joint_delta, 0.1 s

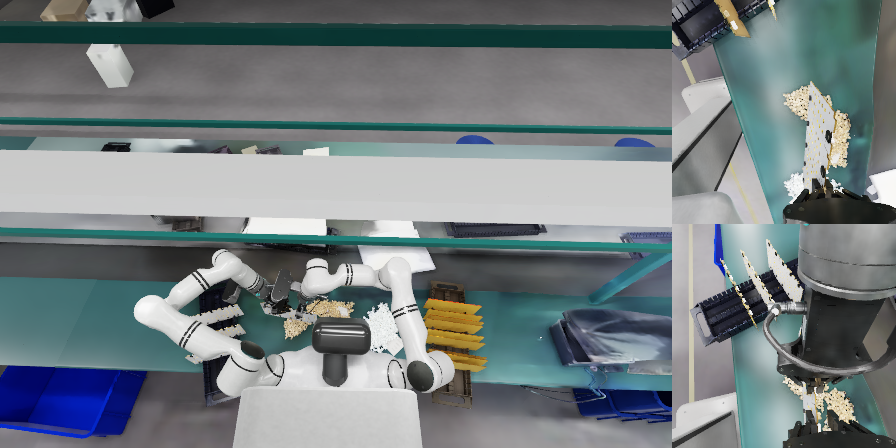R joints 110 98 -121 -75 -88 -89 195, 229 134 251, 4 25 -97, 99 -17 0, 22. L joints -43 -35 118 108 50 74 -298, 231 178 249, -8 -44 -90, 99 -17 0, 6. Camera -167 -16 1355, 56 3 -82, 4 -100 -1

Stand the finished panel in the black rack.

R499498502499504499499501 L502501499498500499501494
